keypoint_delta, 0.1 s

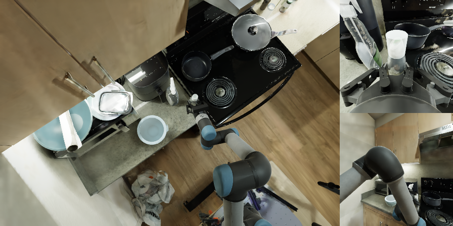R 156 1256 324, -21 58 79, 96 -1 27, 49. Camera 1371, 0 98 19, 100 0 0

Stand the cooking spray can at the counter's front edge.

R500498499538499510461500488
